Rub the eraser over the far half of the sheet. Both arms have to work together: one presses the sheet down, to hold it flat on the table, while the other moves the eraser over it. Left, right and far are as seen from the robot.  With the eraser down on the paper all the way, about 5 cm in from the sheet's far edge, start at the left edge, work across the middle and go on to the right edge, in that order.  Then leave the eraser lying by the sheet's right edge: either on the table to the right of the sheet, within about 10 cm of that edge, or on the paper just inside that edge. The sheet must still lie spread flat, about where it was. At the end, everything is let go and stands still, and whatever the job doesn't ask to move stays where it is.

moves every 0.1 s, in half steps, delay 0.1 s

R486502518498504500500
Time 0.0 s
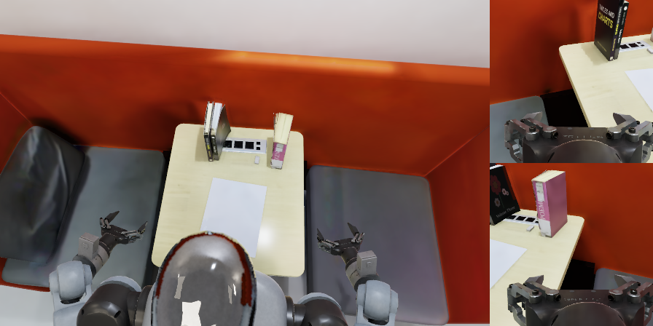C563 R570768327485557581598500518104e557725180 L406773338528560575594500465104e410735194

R470502536496508501500
R441500560496510501500e532548544
R427502572496510501500e593528561
R407506577494508503460
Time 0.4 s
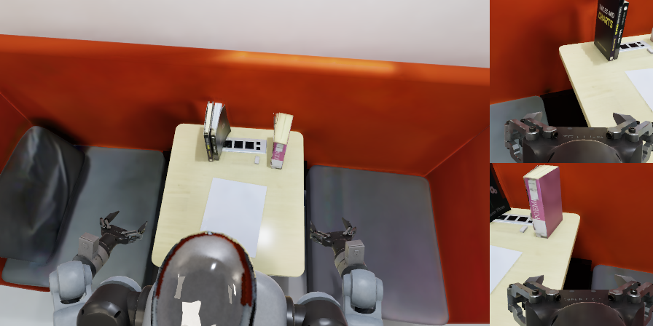C563 R564770335492560580600500509104e563730187 L406773338528560575594500465104e410735194

R405514575492510501460
R403518575492510499460e633538670
R399520580492510499465e585562693
R406524581492512499477e529580696
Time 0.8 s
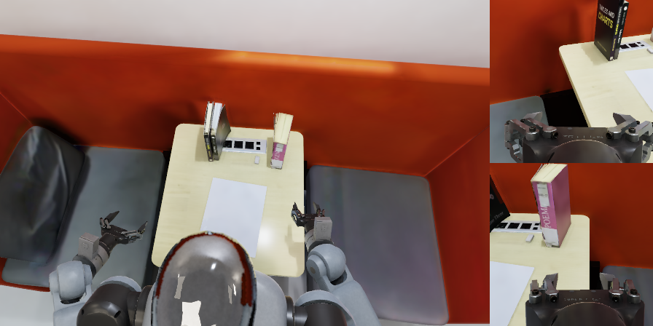C563 R547773350499564577600502500058e586736211 L406773338528560575594500465104e410735194

R410522582494510499487
R412524584494512501500
R414526584494512501500e424568647
R420530585494512501500e416552634
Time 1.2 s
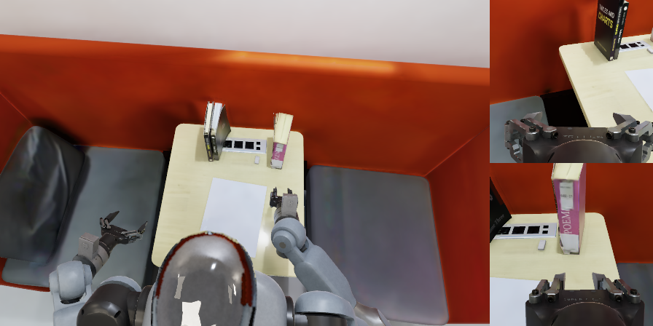C563 R530778365507568573599501490040e581753245 L406773338528560575594500465104e410735194

R424534586492514499500
R431540588490514499500
R435544589490514501500e424506613
R460544582492512499500e459488602
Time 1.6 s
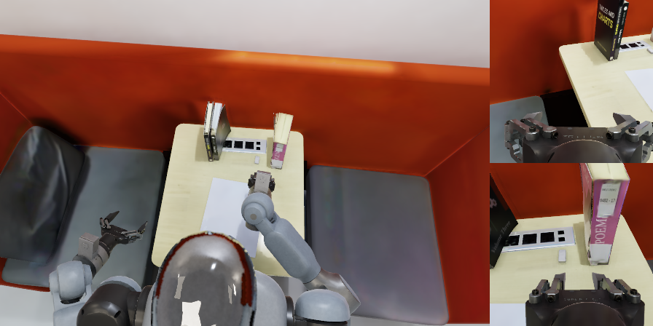C563 R515785382513572568598501480040e563761268 L406773338528560575594500465104e410735194

R477538576496510497500
R491532556496506499500
R497526541e514476547
R505514522e526478533
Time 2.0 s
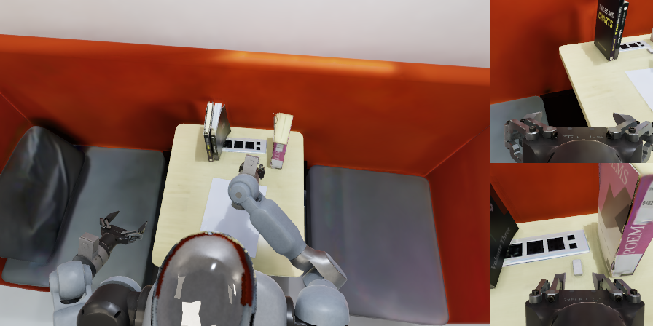C563 R510792395516574565597501475040e556759282 L406773338528560575594500465104e410735194

R509502511
hold
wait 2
R503512506
R504520514
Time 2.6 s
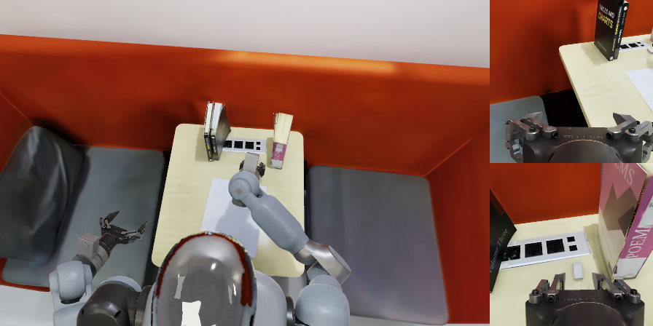C563 R510793398517574565597500475040e560756286 L406773338528560575594500465104e410735194

R509532523500498498500e527478525
R512538529e534472530
R516534528
R509530521
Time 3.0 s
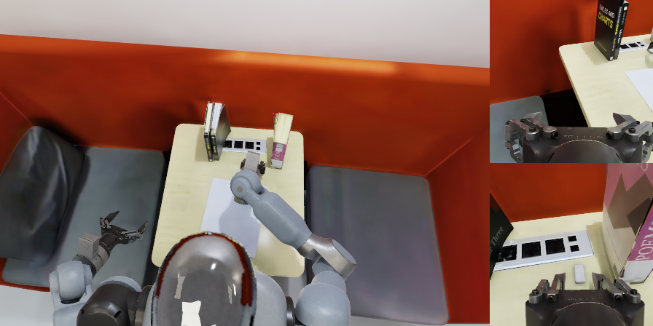C563 R511799402516574565597500476040e563753290 L406773338528560575594500465104e410735194

R506518513
R501508508e518484516
R497502504502498500468e520480518
R504498503502498500468
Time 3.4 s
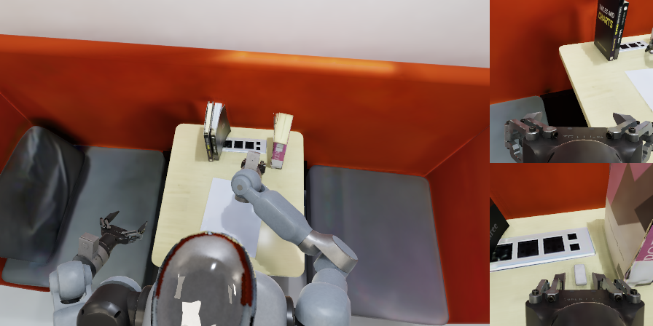C563 R512803404516575565597500476036e564752292 L406773338528560575594500465104e410735194

R502500500500500500478
R498498500500500500493
R498498500500500500493
R498498500500500500493
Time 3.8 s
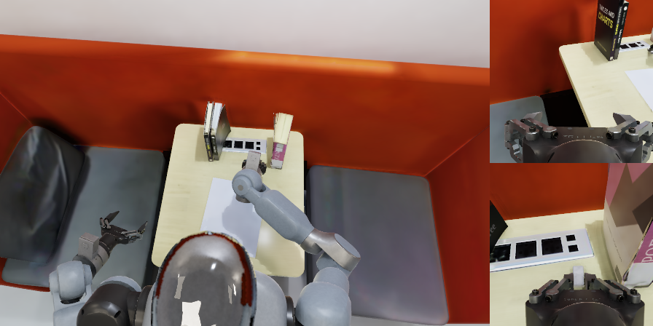C563 R513803404516574565597500476017e566750293 L406773338528560575594500465104e410735194

hold
R493490493 L525506503500504500500
R490480483 L549512504498506500500
R474472471500490502490 L582516508498510500500e467482496
R465472462500480502490 L602520509500512500500e456480500
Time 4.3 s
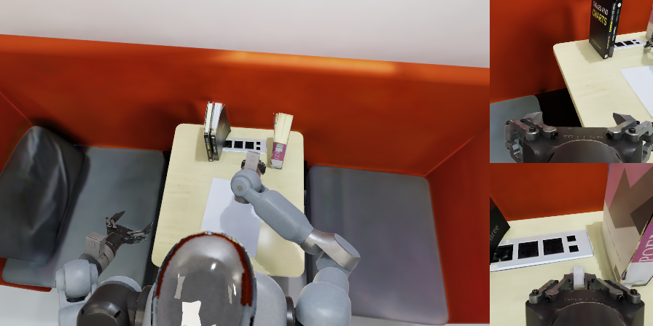C563 R511800402516574565597500477017e567750293 L412775339529560574593501463104e409735194

R460476457500468500490e554474495 L620528505498516500500
R452478454500460500490e565462502 L622530508498514500500
R450478460502458500490 L623528514498514500500
R446482461502458500490 L623530512498514498500e471532542
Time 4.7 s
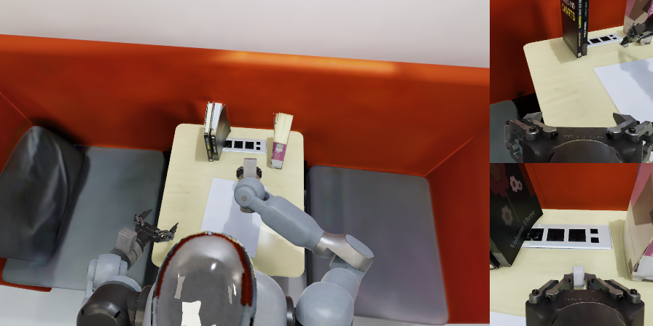C563 R502796394500575567600500500017e576746292 L435781340535562570589501454104e403736197

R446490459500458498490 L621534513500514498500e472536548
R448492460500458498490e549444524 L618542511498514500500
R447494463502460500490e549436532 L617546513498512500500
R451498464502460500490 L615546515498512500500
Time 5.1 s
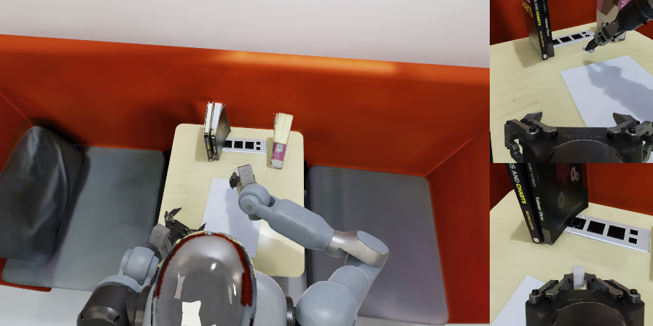C563 R490794386480575563595501530015e584738293 L458788343541563566584501446104e401744206

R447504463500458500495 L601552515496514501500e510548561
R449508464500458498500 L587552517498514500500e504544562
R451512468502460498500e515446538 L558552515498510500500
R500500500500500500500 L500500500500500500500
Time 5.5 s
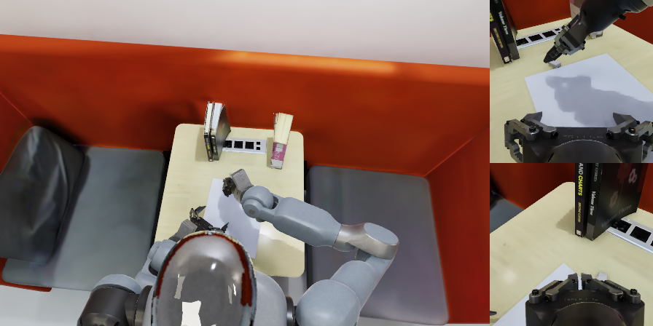C563 R478795378460574554582501558006e589730297 L477798346547564561579500439104e404753217

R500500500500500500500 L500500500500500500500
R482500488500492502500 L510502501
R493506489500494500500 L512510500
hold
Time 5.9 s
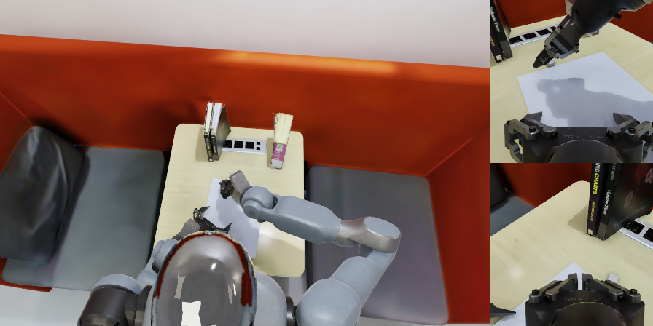C563 R476795377458574553580502560007e589727300 L479799346547564561579500438104e404754218

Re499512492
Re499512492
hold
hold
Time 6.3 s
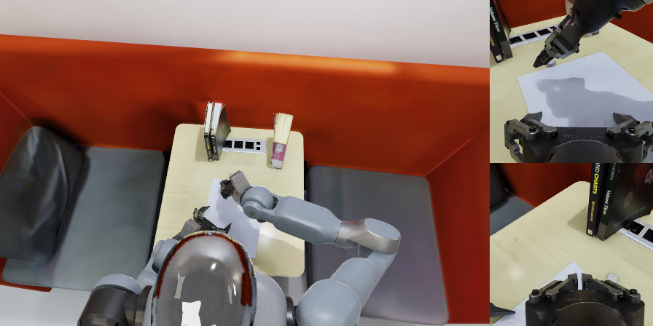C563 R476795377458574553580502560007e589728300 L479799346547564561579500438104e404754218

hold
R506496501496508499539
R512490502494518497539
R515486504491526495529e483498522
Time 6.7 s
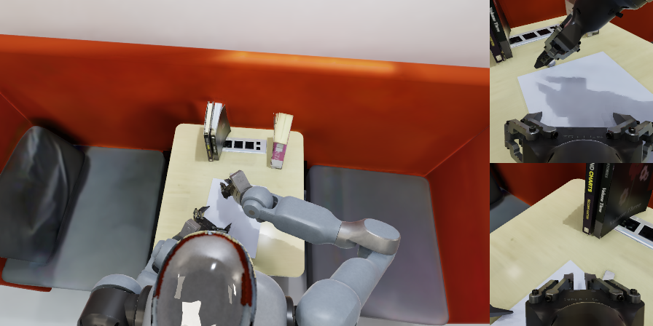C563 R478795377462575554582501557026e589728300 L479799346547564561579500438104e404754218

R520488501487530496510e482490531
R530488510489530493500
R532492512489530493500
R526498513489532495500
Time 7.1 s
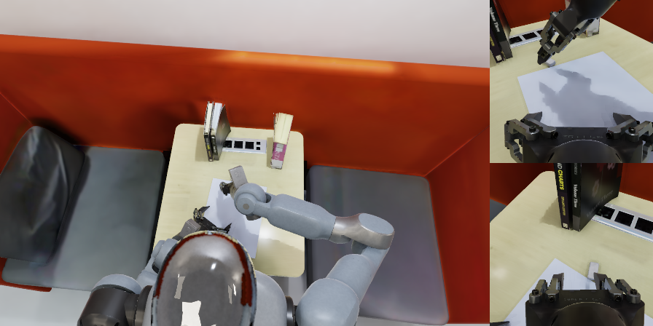C563 R484793378477581553593502537045e585728304 L479799346547564561579500438104e404754218

R522506511487532496500e470488536
R513510508489526495500e473476542
R510504517495520493500
R503506506498510496500
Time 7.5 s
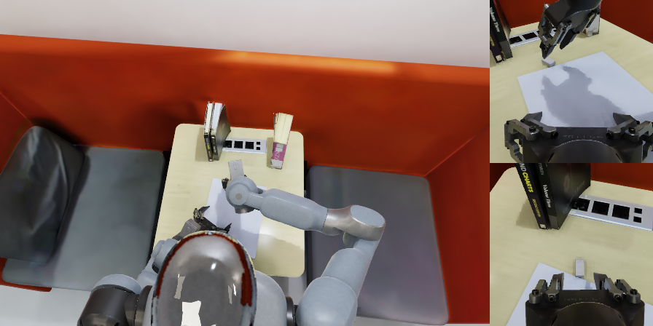C563 R488794379491586550598500517045e580727309 L479799346547564561579500438104e404754218

R498504502
hold
hold
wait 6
R499508506
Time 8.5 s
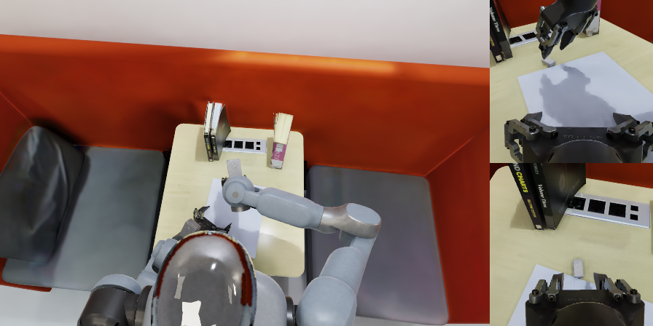C563 R488795380493586550599500515045e578727311 L479799346547564561579500438104e404754218

R499514510
R498524516
R498532518e492484519
R500532516e493480521
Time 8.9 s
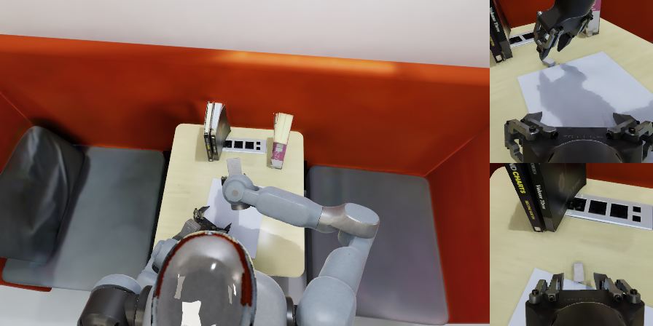C563 R487798382492586550599500515045e577727311 L479799346547564561579500438104e404754218

R502522518
R500512512
R499508506
R500504502500500500463
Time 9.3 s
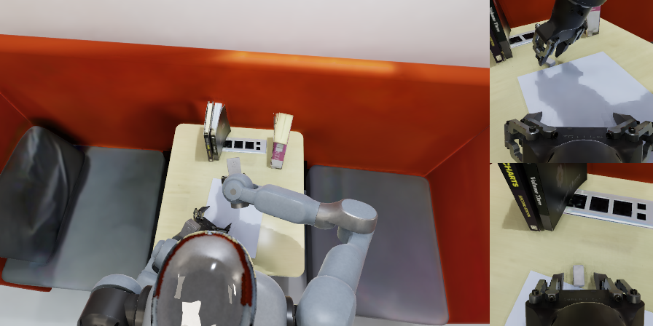C563 R487802385493586550599500515045e576725314 L479799346547564561579500438104e404754218

R498502500500500500463e500484512
R500500500500500500473e500484512
R502498504500500500491
R500500500500500500492
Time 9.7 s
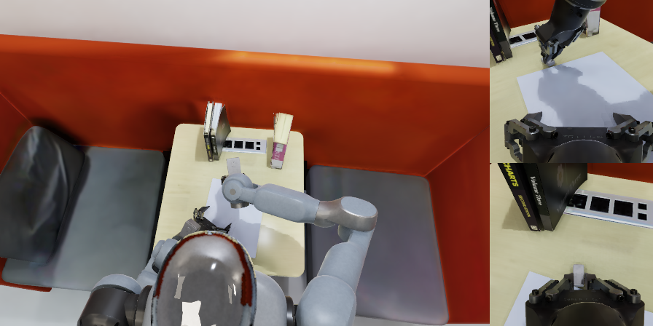C563 R487802385493586550599500515016e576724315 L479799346547564561579500438104e404754218

R502500500500500500492
R502500500500500500492
hold
hold
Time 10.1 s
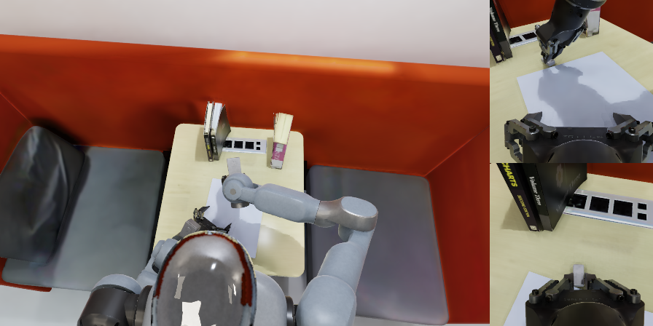C563 R487802385493586550599500515016e576724315 L479799346547564561579500438104e404754218

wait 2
R496490499500496500490 L504506501
R494482497500490500490 L508512503500502500500
R485476490502476502490 L510520503
R477476481504466501490 L508522503498502502500
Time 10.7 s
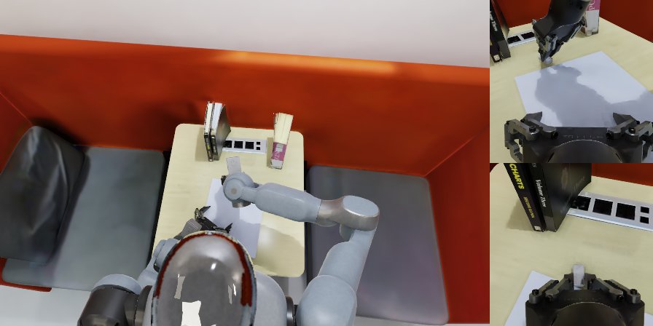C563 R486800385489586549598500520016e577722315 L480800347548563561578500438104e404754219

R470482474504464501490 L504526499e488504514
R462486471504462501490e520454512 L500528500e485500510
R464494470504462501490e514448518 L495530495
R468494474504462501490 L493530491
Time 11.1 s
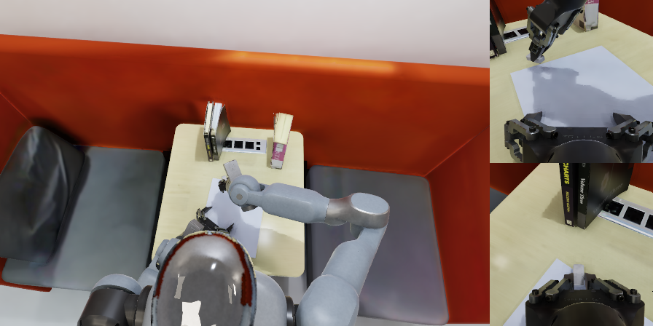C563 R479797379475585547589501545016e582716315 L481804347548563561578501437104e403755221

R468504472504464499490 L490528487
R466508472504464499490 L490526487
R470512474502462502490e499452520 L490526487494500503500
R480514482504464501490e497442525 L490526487494500503500e482496504
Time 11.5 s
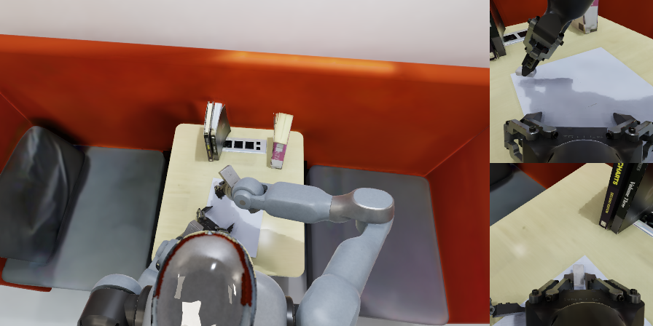C563 R472798373461583540574501568016e583709317 L481804348549562562578501437105e403755221

R494514499506472499490 L490526487494500503500e480496505
R496516499502478500490 L490524487495500505500
R500516502502488500490 L490524487495500505500
R503514506e488478516 L490524487495500505500
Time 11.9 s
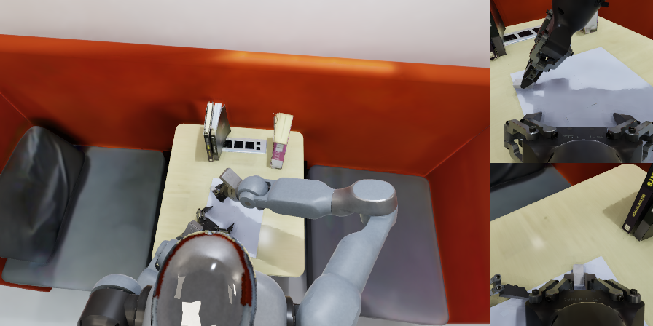C563 R470801371454582534559500580016e583702320 L481804348549562562578500437105e401754221

R498512500e484476518 L490526487495500505500
R501506504 L490526487495500505500
R501504504 L490524487495500505500
R501504504 L490524487495500505500e488496504
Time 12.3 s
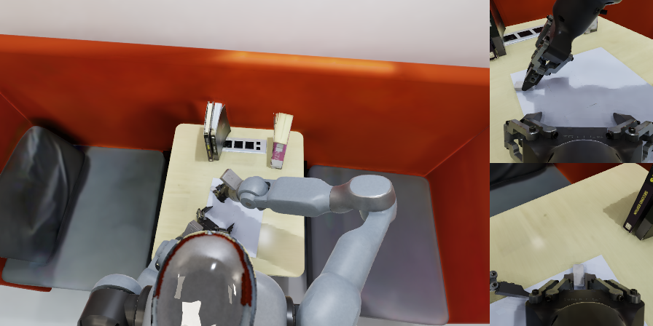C563 R470802371453582534559500581016e582699322 L481804348549562562578501437105e401754221

L490526487494500503500e488496504
L490526487494500503500
L490526487495500505500
L490524487493500505500
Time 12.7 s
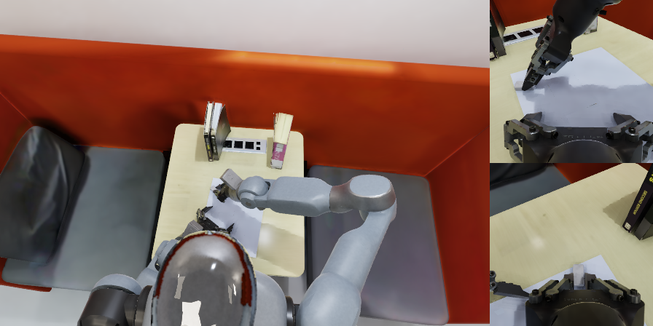C563 R470803371453582534559500581016e581699322 L481804348549561562578501437105e399754222

L490524487493500505500
L490524487495500505500
L490524487494500503500
L490524487494500503500
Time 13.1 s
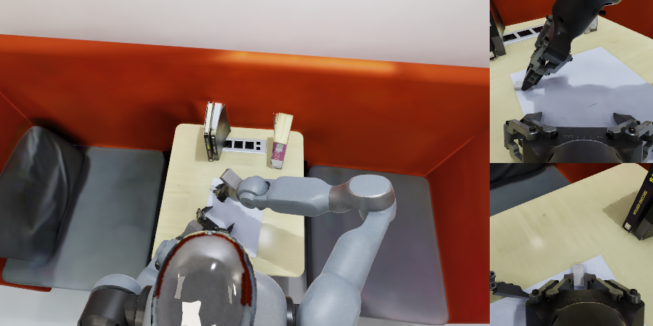C563 R470803372453582534559500581016e582699322 L481804348549562561578500437105e399754222

L490524487494500503500
L490524487495500505500
L490524487495500505500
R508500497 L490524487495500505500
R514502496 L490524487495500505500
R529502494 L490524487495500505500
R541502491e525478489 L490524487495500505500
R555504489e534474481 L490524487494500503500
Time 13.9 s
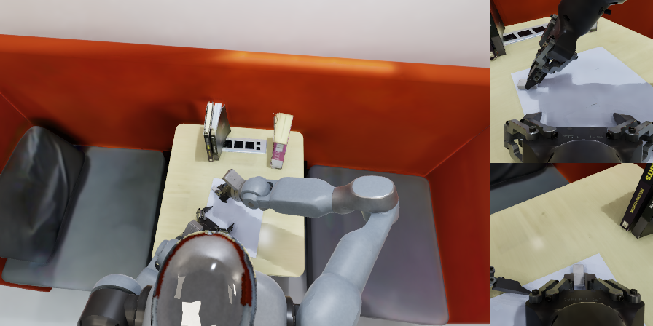C563 R472802371453581534558500581016e584698321 L481804348549562561578500437105e399754222

R563504486 L490524487494500503500
R566504483 L490526487495498505500
R566504483 L490526487495498505500
R564504484 L490524487495500505500
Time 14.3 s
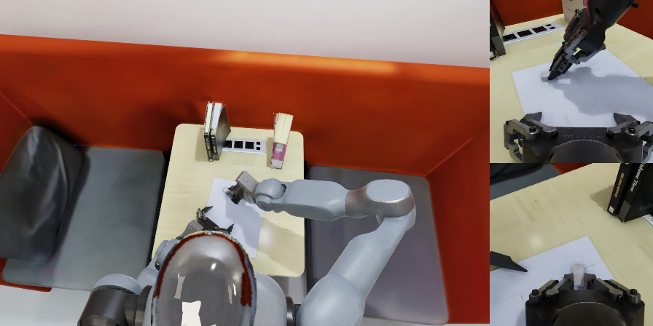C563 R483802369453581535558499581017e591694316 L481804348549562561578500437105e399754222

R564504484 L490524487494500503500
R564504484 L490524487494500503500
R564504484 L490524487495500505500
R565504486 L490524487495500505500
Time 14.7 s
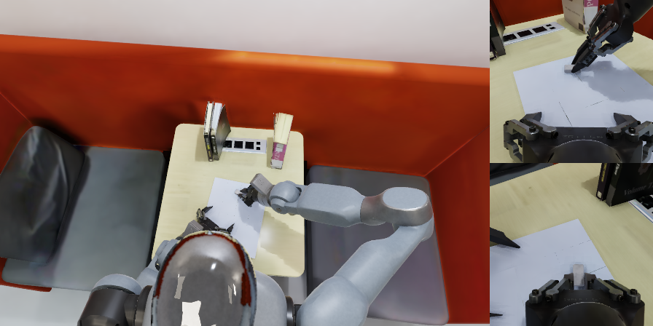C563 R495802367453581534558499581017e599691309 L481804348549562561578500437105e400754222

R565504486 L490524487495500505500
R565504486e536496453 L490524487495500505500
R564504484e536498449 L490524487495500505500
R556504485 L488524487495500505500
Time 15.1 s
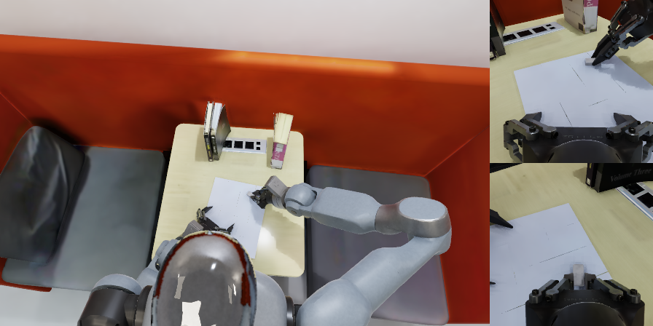C563 R507802365453581534558499581017e605688301 L481804348549562561578500437105e400754222

R553504485 L488524487495500505500
R541504489 L490524487495500505500
R531504492 L490524487495500505500
R517502494 L488524487494500503500
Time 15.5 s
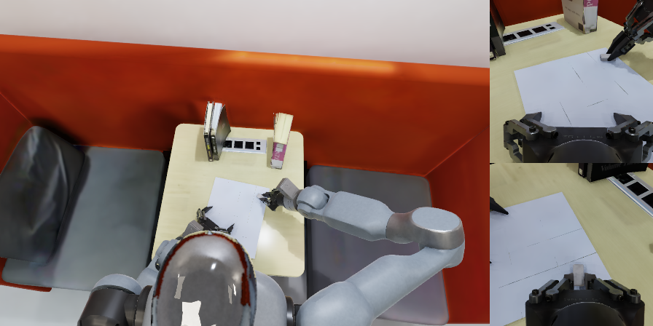C563 R515802363453581534558500581017e609687295 L481804348549562561578501437105e400754222

R512502496 L488524487494500503500
R506502497 L490524487495500505500
R506502497 L491524489495500505500
R506502497 L491524489495498505500
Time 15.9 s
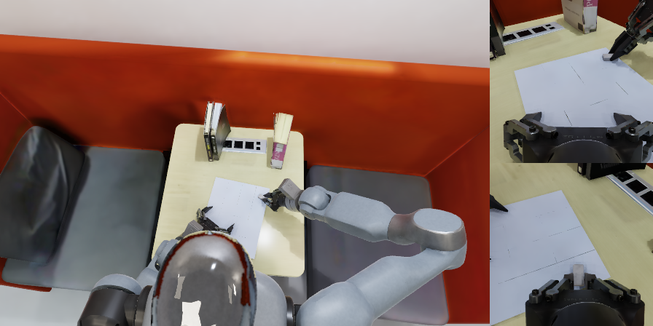C563 R516803363453581534558500581017e610687294 L481804348549562561578500437105e399754222

R506502497 L491524489495498505500
R504502499 L488524487495500505500
L488524487495500505500
L488524487494500503500
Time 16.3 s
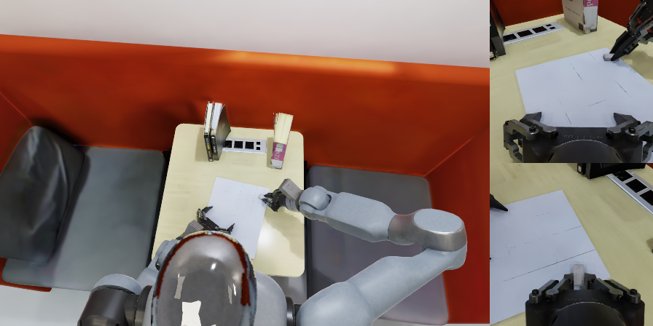C563 R517803363453581534559500581017e610687294 L481804348549562561578501437106e400754222

L490524487494500503500
L488524487495500505500
L490524487495500505500
L489524489495500505500
R502498500500500500540 L489522489495500505500
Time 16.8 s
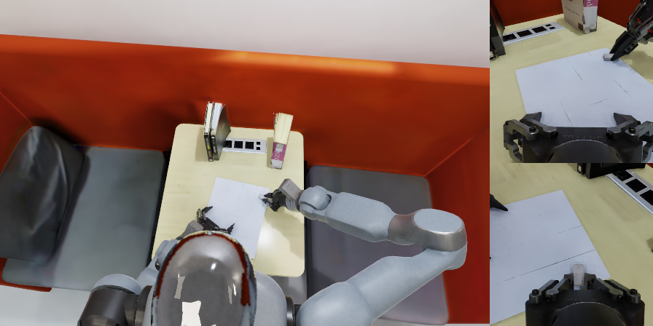C563 R517803363453582534559500581017e610687294 L481804348549562561578500437106e400754222

R502494500500500500540 L488520487495500505500
R502490502500502500540 L491510491495500505500
R494484501500500500540 L493502493495500505500
R494466499500498502540 L491484493
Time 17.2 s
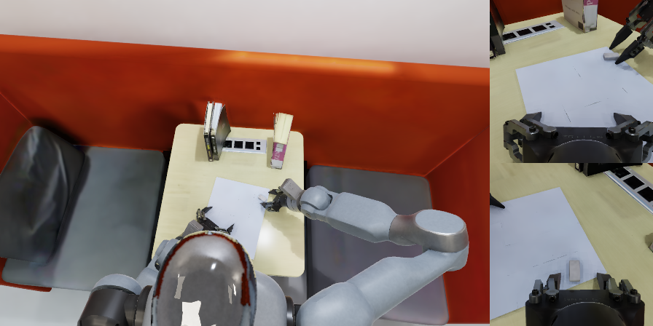C563 R518803362455583534559499581060e611686292 L481804347549563560578500437106e399754222

R496450502502498504537 L489466493
R510432499502500504522 L476444489
R519420491502500502509 L463432483
R527422490 L453440478
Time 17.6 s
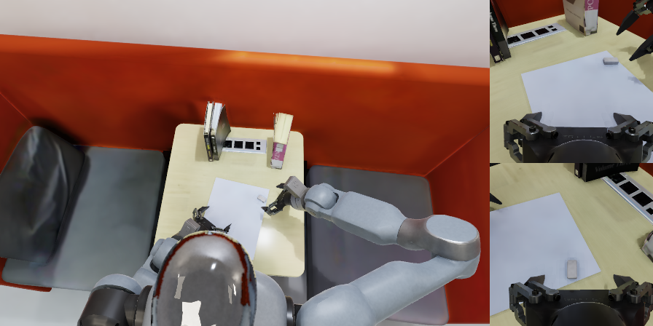C563 R522794361455583533559500580102e613682287 L477797345548564560578500437105e395752222

R525432489 L453450478e371434535
R521452493 L461466481e399444529
R513464494 L476474485e452462502
R503480496 L489488489
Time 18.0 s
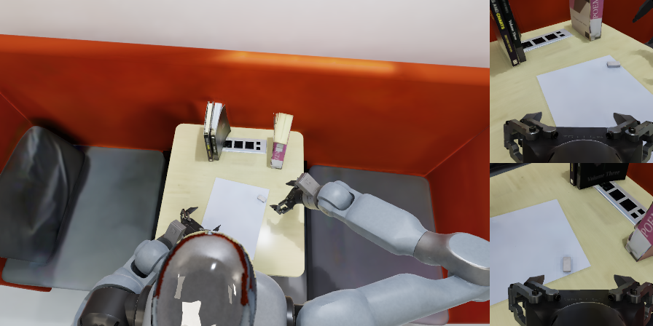C563 R528784359455583534560499580102e618678276 L469789341548565560578501437105e377742225

R494488501 L496496497
R490492501
R490492501
R490492501
R490492501
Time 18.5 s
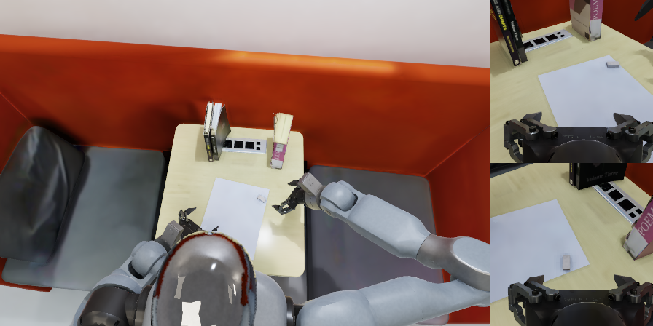C563 R529782358455583534560499580102e618678274 L468788341548565560578501437105e376740224

R492494503
R494496503
R496498502
hold
